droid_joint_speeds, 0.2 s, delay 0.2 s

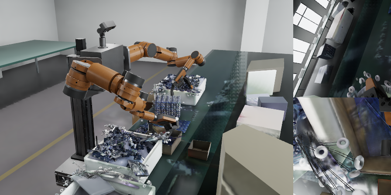R joints -20 58 -8 -99 -6 36 62, 429 -187 48, 6 -41 -91, -91 -40 11, 2, tips -97 -84 138, -86 -94 127, -47 -90 122, -38 -90 42, -19 -109 35. L joints -94 -26 -110 86 -109 -125 -29, 428 511 160, 77 0 -64, -31 -88 -37, 151, tips -95 46 167, -183 208 115, -160 232 110, -37 90 43, -18 109 35. Camera 855 -1678 901, -32 88 -34, 94 34 0

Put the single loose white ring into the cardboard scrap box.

[0.02, 0.01, 0.00, 0.00, 0.03, 0.01, -0.01, 0.78, 0.002, 0.032, 0.037, -0.044, -0.094, 0.109, -0.104, -0.185, 0.128, 0.000, 0.000, 0.000, 0.000, 0.000, 0.000, 0.00, 0.00, 0.00, 0.00, 0.00, 0.00, 0.00, 0.00, 0.000, 0.000, 0.000, 0.000, 0.000, 0.000, 0.000, 0.000, 0.000, 0.000, 0.000, 0.000, 0.000, 0.000, 0.000]
